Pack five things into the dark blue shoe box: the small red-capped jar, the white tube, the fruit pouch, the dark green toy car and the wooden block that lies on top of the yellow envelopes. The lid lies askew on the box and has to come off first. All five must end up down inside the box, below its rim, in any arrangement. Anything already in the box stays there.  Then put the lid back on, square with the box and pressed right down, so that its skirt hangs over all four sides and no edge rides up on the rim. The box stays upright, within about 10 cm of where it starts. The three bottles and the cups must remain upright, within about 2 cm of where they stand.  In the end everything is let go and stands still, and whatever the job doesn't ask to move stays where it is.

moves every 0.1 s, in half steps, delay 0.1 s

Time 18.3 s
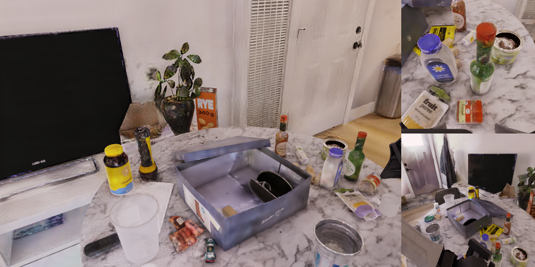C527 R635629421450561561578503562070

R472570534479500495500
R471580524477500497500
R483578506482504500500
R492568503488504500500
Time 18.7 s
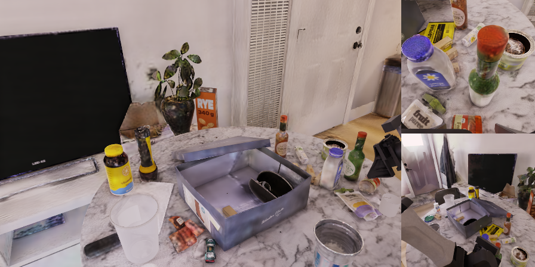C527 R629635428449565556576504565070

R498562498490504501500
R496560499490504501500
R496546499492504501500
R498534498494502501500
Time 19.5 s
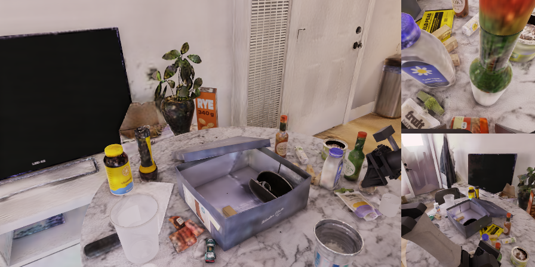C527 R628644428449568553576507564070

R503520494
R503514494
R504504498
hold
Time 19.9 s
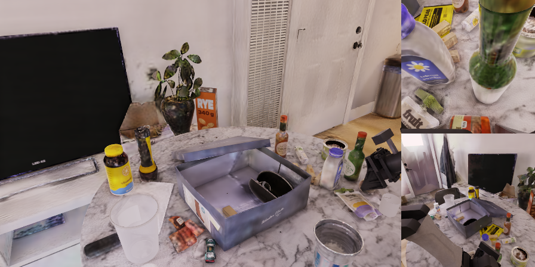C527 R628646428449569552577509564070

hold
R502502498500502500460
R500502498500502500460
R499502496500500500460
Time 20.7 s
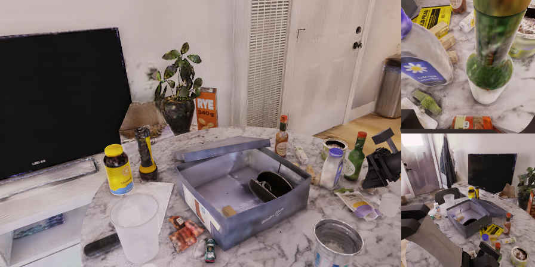C527 R628646428450568553577508563050

R499502494
R499502494
R499502494
R499502496
R499502496
R499502496
R499502496
R499502496
R499502496
R499502496
R497482480492500501490
R494460467484500502490
R484420452486502504490
R476382451494502503490
R454352453506502503490
R432344458515502504490
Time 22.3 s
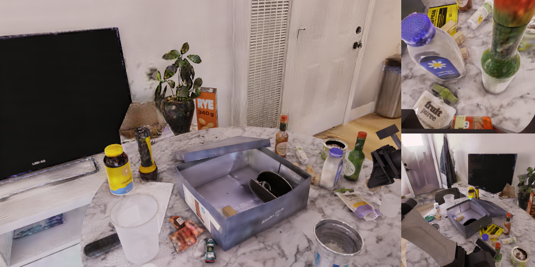C527 R626637421450571549578513561050

R406358460517502506490
R392374463517502508490
R374394480517500508490
R366402495521500509490
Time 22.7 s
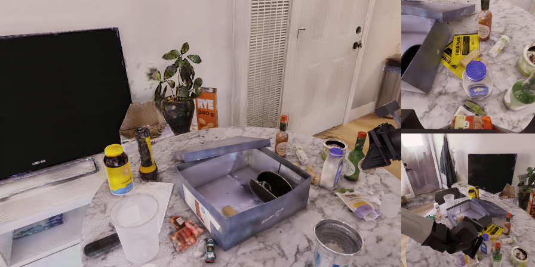C527 R611616414447565554576509564050

R354418511523496509490
R348424527528496511490
R342434542530494512490
R334440559532492514490
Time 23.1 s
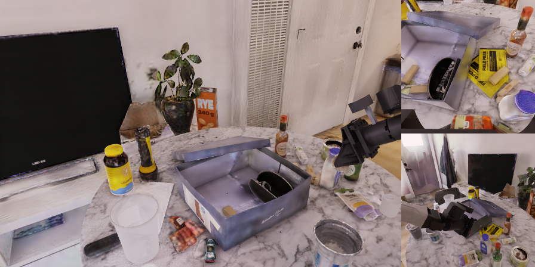C527 R587610410442562552571508570050

R333456570530490514490
R333468568526490513490
R335478567524490511490
R333484564522488511490
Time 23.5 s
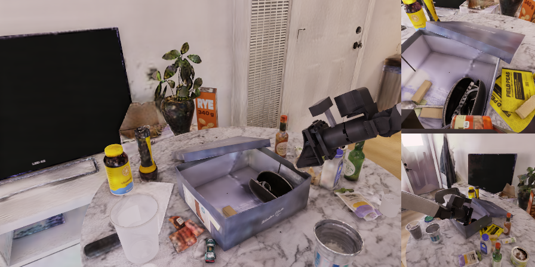C527 R562613414436558550565505576050

R332492560519488510490
R334500555517488510490
R335506549515490510490
R336512545515490508490
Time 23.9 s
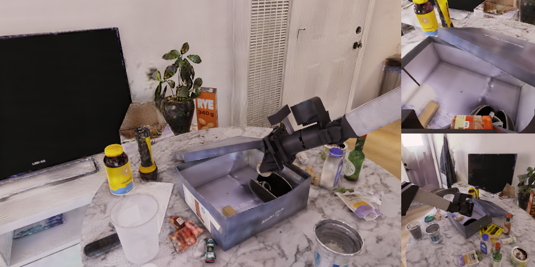C527 R537619419432557546558503582050

R341514536513492508490
R348518525513492508490
R365520513511494509490
R378524505511494509490
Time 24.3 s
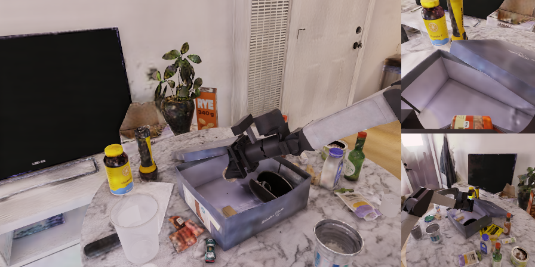C527 R512626423427552545553500585050

R405530502509496509490
R428534501507496507490
R452532506507498507490
R464524515507500507490
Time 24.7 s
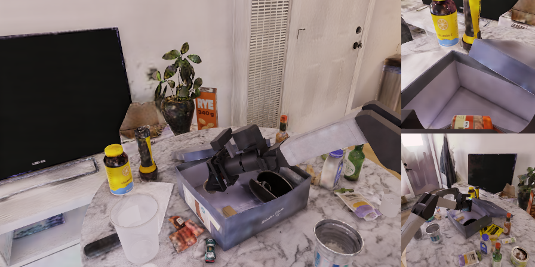C527 R499636421425551543549500587050

R470518518507500509490
R468514518509500509490
R468494518509500511490
R472482516509498511490
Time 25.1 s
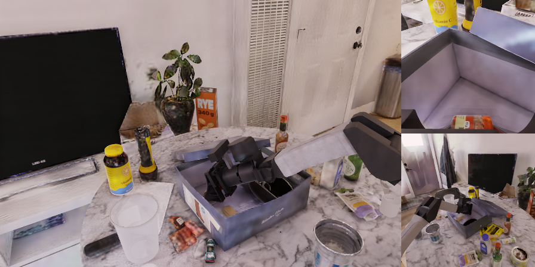C527 R498645422426553542550500587049

R477482511509498509490
R477482511507498509490
R477482511507498509490
R477482511507498507490
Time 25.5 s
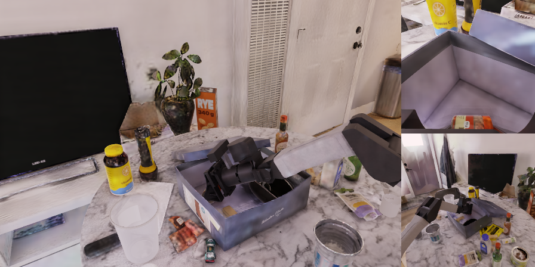C527 R498645422426552543550500587049

R481484508507498507523
R487484506507498505523
R490486501504498503523
R494490501
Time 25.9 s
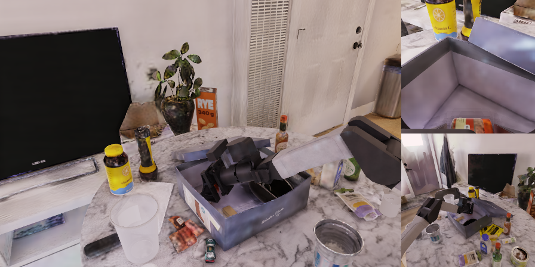C527 R496644424425549544550499587070

R498496498
hold
R501506496
R504506498
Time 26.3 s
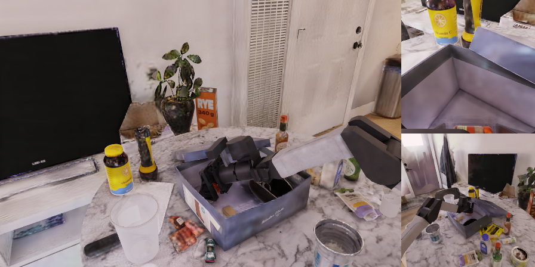C527 R495642424424547544550499587072

R504506498
R504506498
R504506498
R504506498
R504506498
R504506498
R504506498
R515480492498502496500
R526454485495502495500
R540426483493508493500
R545386486494512497500
R563350490494524501500
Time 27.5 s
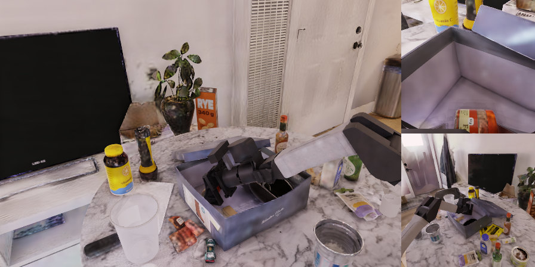C527 R499644421427554542550499587072

R587338487492536501500
R624360476485546496500
R652390471479552491500
R671424462474556485500
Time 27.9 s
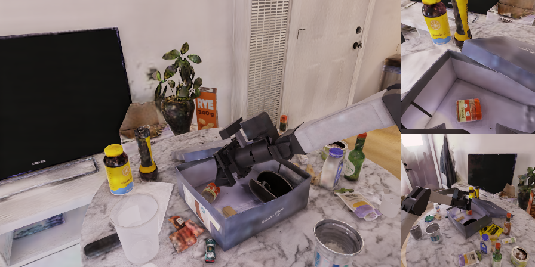C527 R513621415436558550562501578072

R682446461470558484500
R687458464472560483500
R689462464472558483500
R683464463476556487500
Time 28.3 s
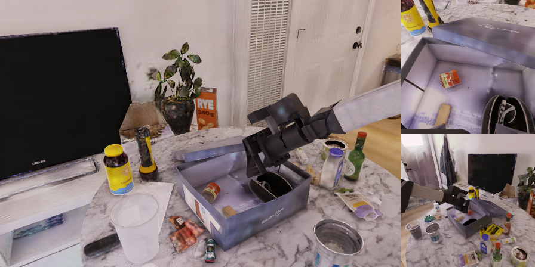C527 R536615410453569555578503563072

R679468463478552489500
R675482464481548490500
R671492466483544492500
R668508471487540494500
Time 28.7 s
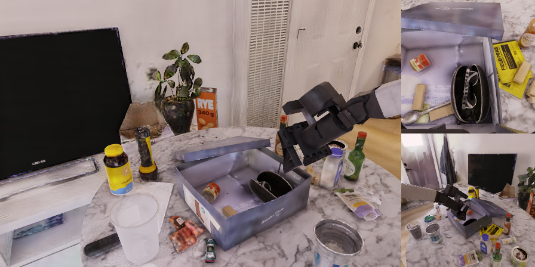C527 R561611405470577557590503543072

R664518473489536493500
R654530478491530495500
R647538481494526497500
R633544483498520498500
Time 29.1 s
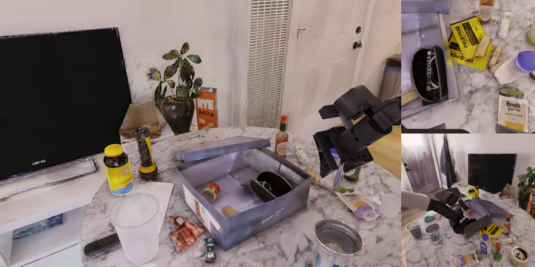C527 R587616401485582555597500526072

R616544489502514500500
R595538490502512502500
R583534489501514504500
R550514496505508505500
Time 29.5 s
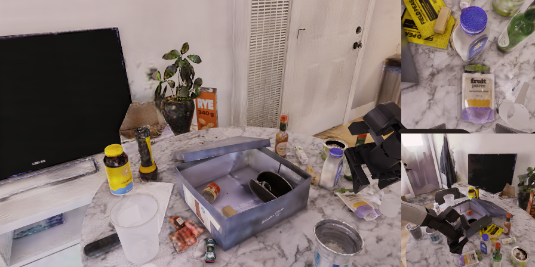C527 R608627396497587550599496514072

R521498503509502507500
R497484510511498509500
R492480513513498510500
R493482509511498509500
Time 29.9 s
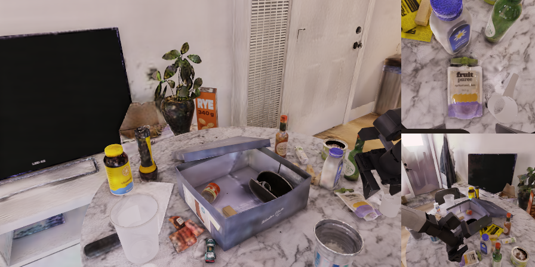C527 R614629395499588548599495511072

R493482509511498509500
R495486507509500507500
R497494504
hold
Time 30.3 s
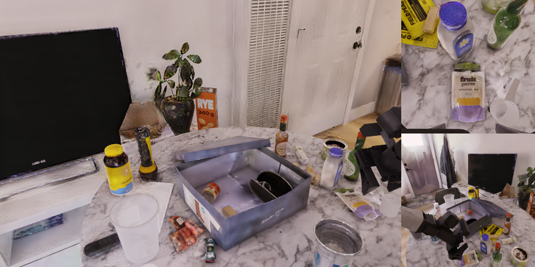C527 R612627396495585552599498512072

R502504498
R504502498
R504502498
hold
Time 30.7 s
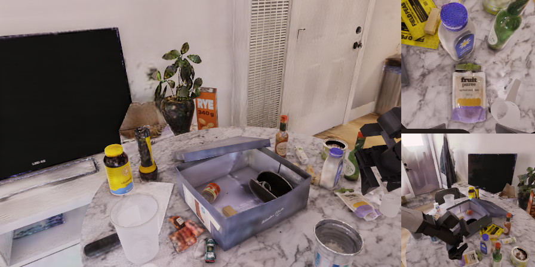C527 R612627396495585553599498512072

hold
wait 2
R500498532525506487500
R500496564549512474500
R487514560551510469500
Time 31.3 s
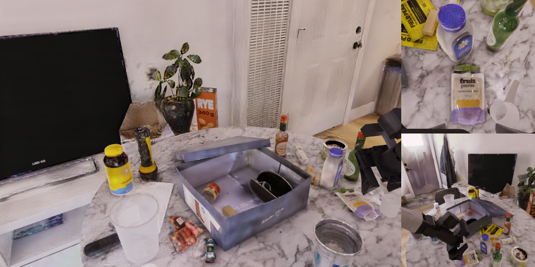C527 R613627398497583556599496511072

R474530548541504473500
R479548529526502479500
R488556516514500486500
R495554511509500491500
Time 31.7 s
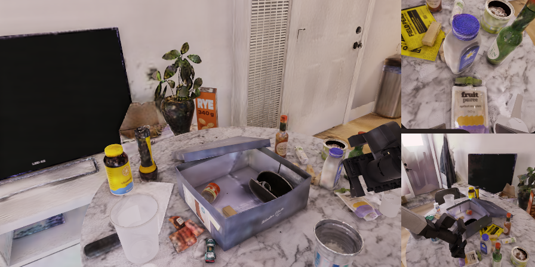C527 R609633402505572569598484510072

R497554508503498494500
R501550504501498494500
R502548500499496494500
R506540497498496496500
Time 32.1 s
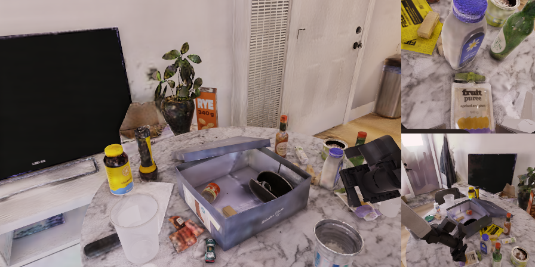C527 R609641402506572569598482509072

R506532499
R500524502497494504500
R498522502497492508500
R498524500496492515500
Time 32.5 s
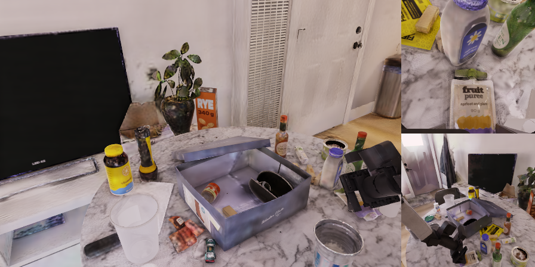C527 R610644402505572569598484510072

R494524497494490517500
R494524497492490519500
R492524497495490521500
R503528496492494517500
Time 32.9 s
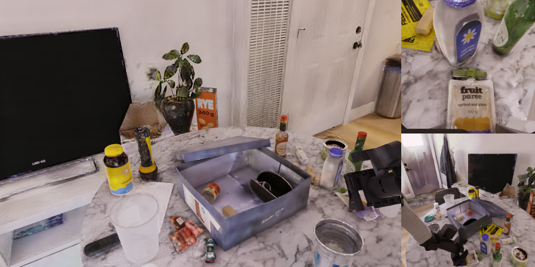C527 R610645403497572569599493511072

R515532490491498511500
R511528491491498505500
R506532483490496501500
R501532478488496498500
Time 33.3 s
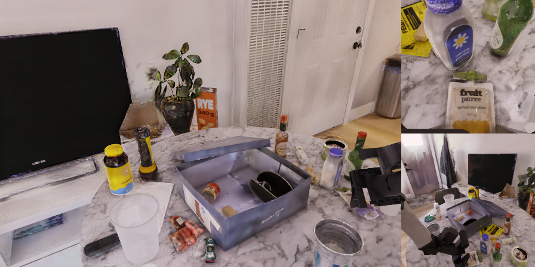C527 R612645404492571570599500511072

R503534477488496498500
R503534477486496498500
R503534475486496498500
R503532475485498496500
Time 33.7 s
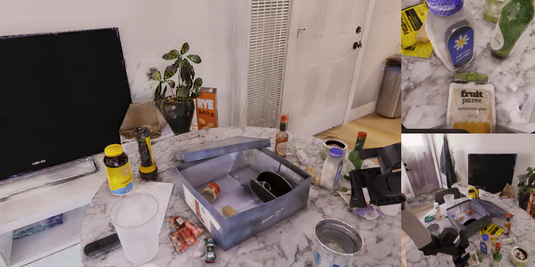C527 R612645405491570571599500512072

R505532473484498498500
R504532471484498498500
R504532471484498498500
R504532471484500498500
R504532471484500498500
R506532471484500498500
R500500500500500500500
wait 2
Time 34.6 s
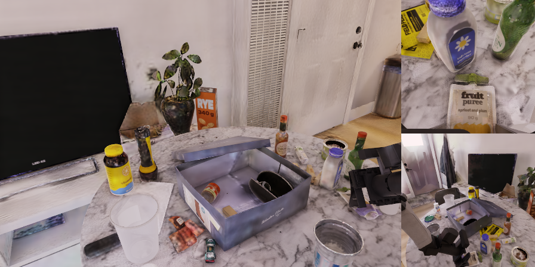C527 R611645405491569571599500512072

hold
R508498483491502495500
R514496468483504490500
R517488474478504483500
R515480488477506477500
R510470517482506472500
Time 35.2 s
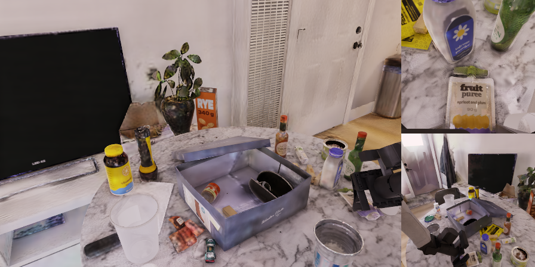C527 R613646401494575565599498512072

R504462534486506470500
R503460542488506467500
R505466540486506466500
R494470551490504471500
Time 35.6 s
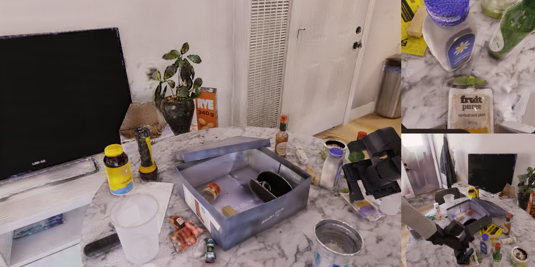C527 R612641407502580560599489511072

R482468561495502476500
R486474546498500482500
R492478529500500486500
R503486508500500488500
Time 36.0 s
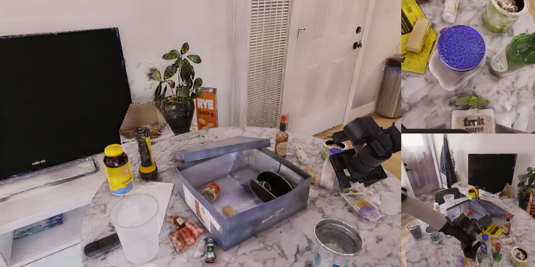C527 R609638415508581558598483510072

R504492501500500488500
R501490508503500490500
R499488508503500492500
R499488510503500494500
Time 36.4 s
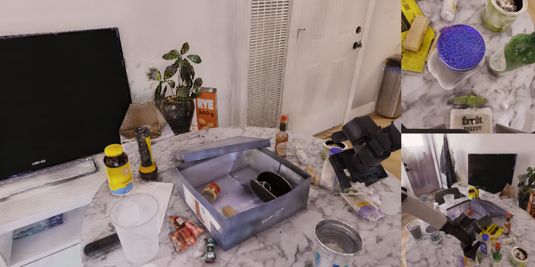C527 R610638414511582557597480510072

R500488512
R499490510
R499496506
hold
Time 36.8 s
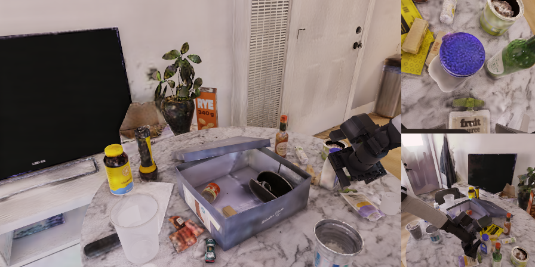C527 R610637416513580558597477510072

hold
hold
R495510511502498504500
R493520521507498505500
R493534523506496503500
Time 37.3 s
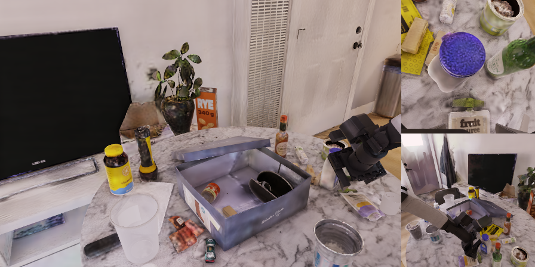C527 R610638416513581558597477510072

R495536523507496505500
R497532521507498507500
R500526516505498509500
R500520512504498512500
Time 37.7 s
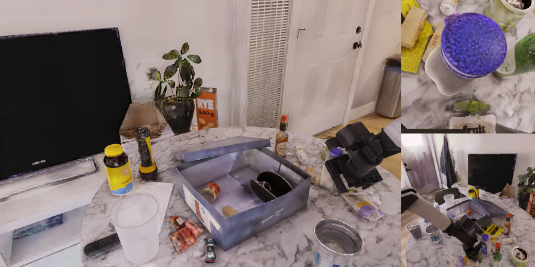C527 R610644417513581557596476512072

R503516510504500514500
R503516506502500518500
R500516502501498522500
R500518498499498526500
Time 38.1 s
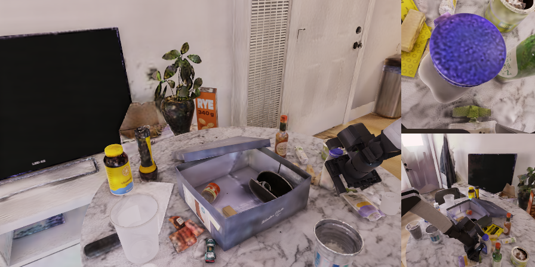C527 R610645419511581558597479511072

R501522492498498529500
R499520490498498529500
R497520492498500531500
R503518492497502527500
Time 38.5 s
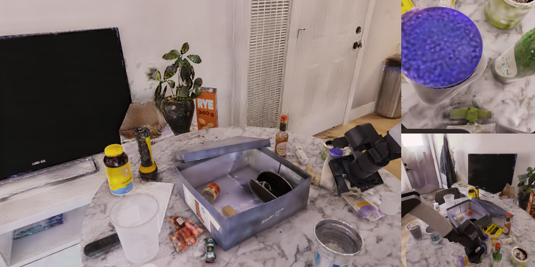C527 R611647419503582557599488512072

R513520490497504523500
R512520486498504516500
R508520485498504512500
R504518483497504510500
